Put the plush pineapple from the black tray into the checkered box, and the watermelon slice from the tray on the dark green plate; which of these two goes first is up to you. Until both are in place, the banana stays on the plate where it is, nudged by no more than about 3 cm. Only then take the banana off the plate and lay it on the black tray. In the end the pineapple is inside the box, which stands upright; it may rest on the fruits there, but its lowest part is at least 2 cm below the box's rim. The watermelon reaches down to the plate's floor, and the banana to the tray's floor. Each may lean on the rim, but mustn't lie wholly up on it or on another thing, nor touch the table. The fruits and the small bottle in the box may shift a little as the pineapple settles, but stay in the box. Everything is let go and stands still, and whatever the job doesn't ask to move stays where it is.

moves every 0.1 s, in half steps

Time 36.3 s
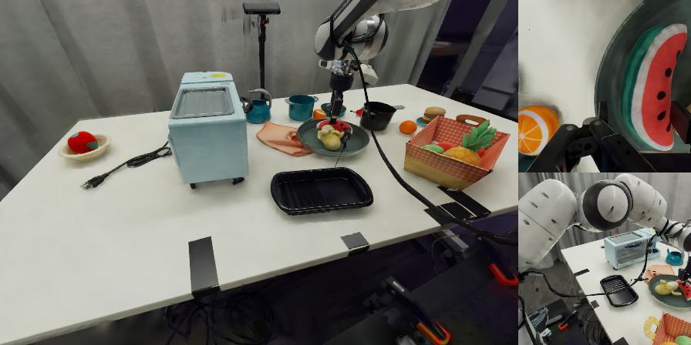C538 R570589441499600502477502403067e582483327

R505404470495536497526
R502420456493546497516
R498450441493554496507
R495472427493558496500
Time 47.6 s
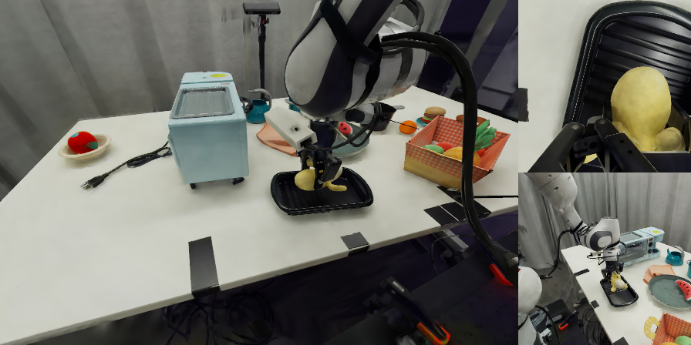C538 R531588349500600501463500593055e572442275

R496540509
R496536509
R494536512
R494536512
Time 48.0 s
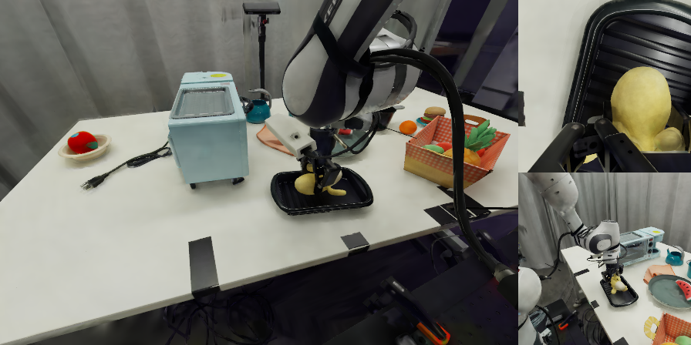C538 R532592349500600501463500593055e569444276

R494532512
R493526512498498500523
R493520512498498500523
R491516512498498500523
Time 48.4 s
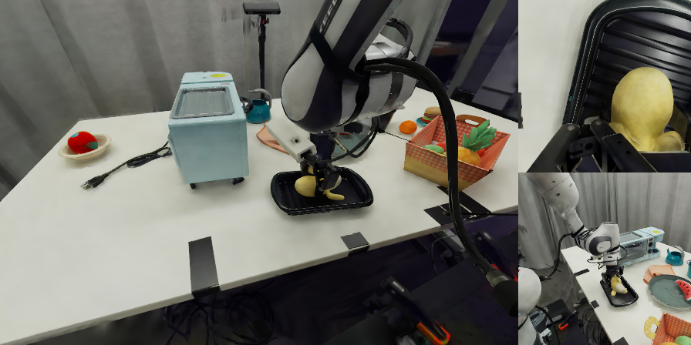C538 R532594349501600501463500593065e568445276

R491516512498498500517
R492516510498498500507
R494516510
R497512507
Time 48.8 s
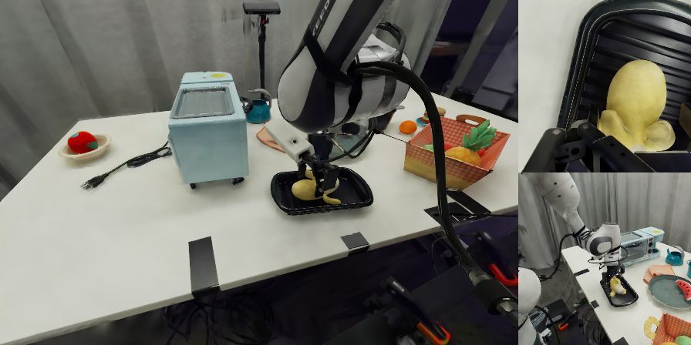C538 R531595350500600501462500593077e566446277

R499508502
hold
R499498496
R499494496
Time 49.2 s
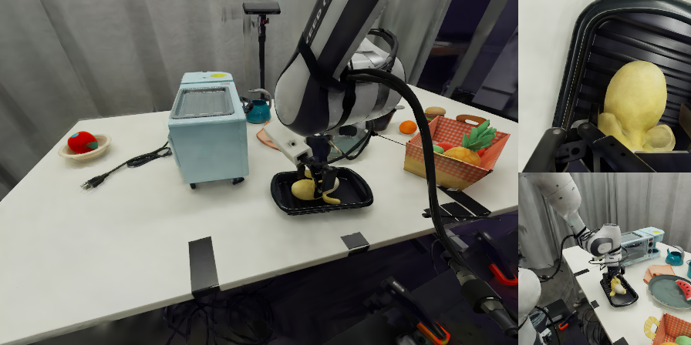C538 R531596351501600500462500592077e565447278

R499494496
R501494496
R501494496
R501496496
R501496496
R501494496
R501494496
R501494498
R501472498
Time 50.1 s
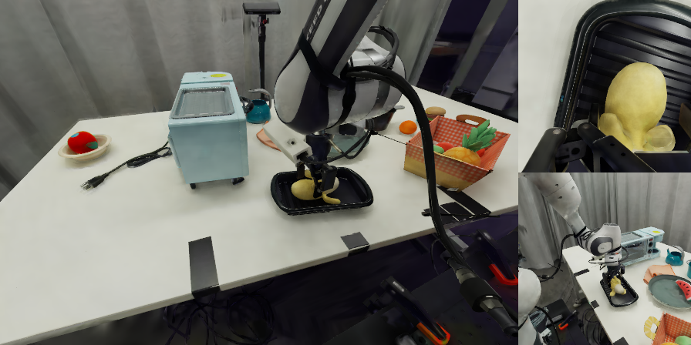C538 R530595351500600500462500593077e566446278

R504450499
R504416499
R503388495
R500372492500502500511
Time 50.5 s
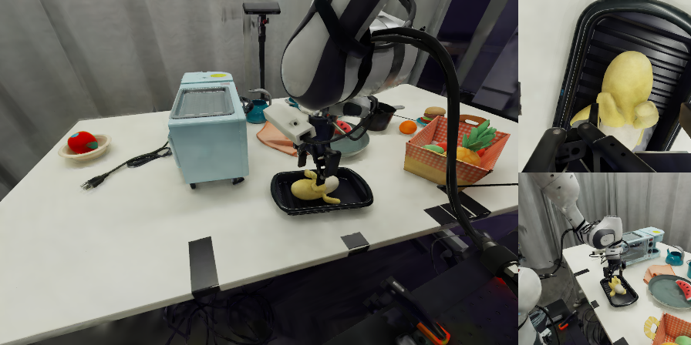C538 R531585352501600500461501592078e573442275

R499364486500502502511
R499364486500502502509
R499364488
R498404490
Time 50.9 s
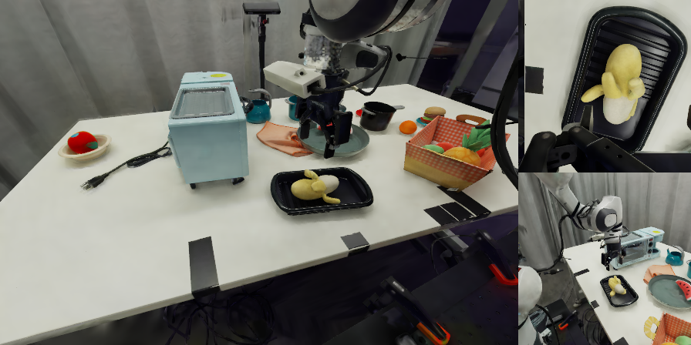C538 R531565351500600499460501592088e590436272

R496444493
R499480494
R500502498505504495500
R498510499503502495500
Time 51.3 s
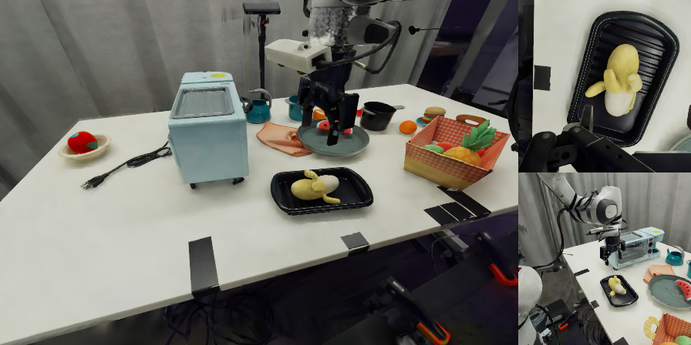C538 R531559350499600499461501592088e598435271

R498510499
R499508504
R502504508
R500502508
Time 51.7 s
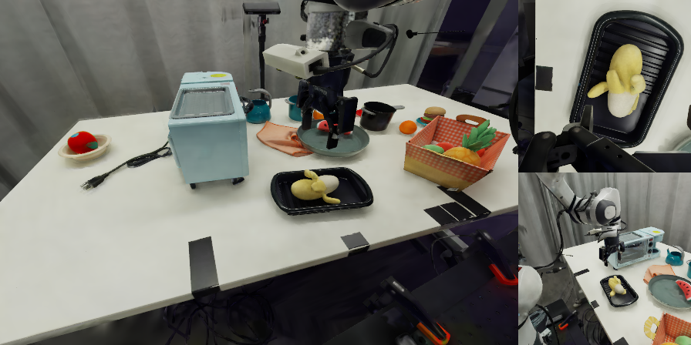C538 R531561350500600499462501592088e597435271

R498500509
R496498507
R496498507
R497498505
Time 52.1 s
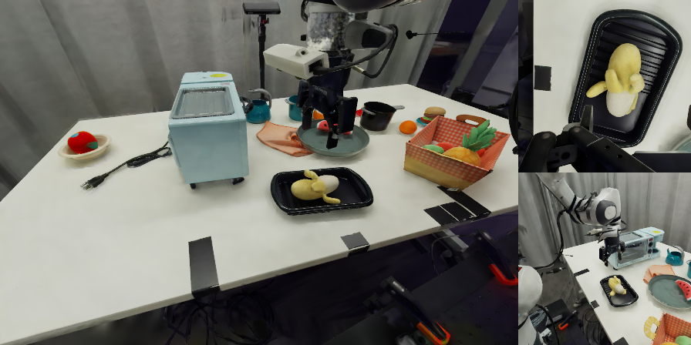C538 R531561350500600499462501592088e597435271

R497500505
hold
hold
hold
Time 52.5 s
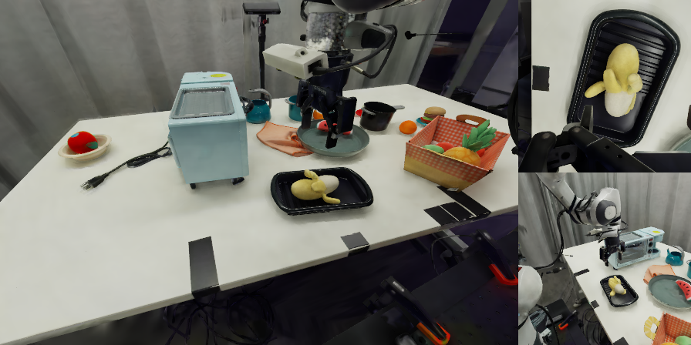C538 R531561351500600500462500592088e596435271

hold
hold
hold
hold
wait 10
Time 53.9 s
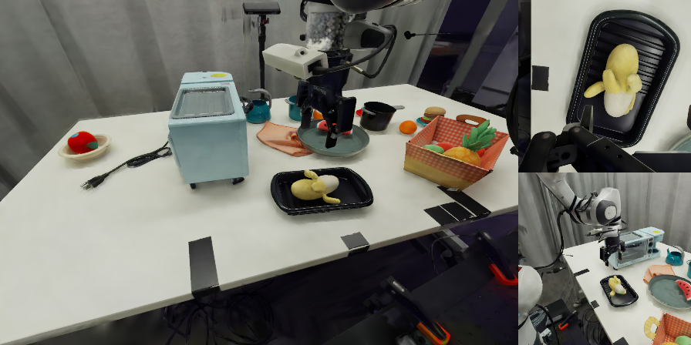C538 R531561351500600500461500592088e596435271

done
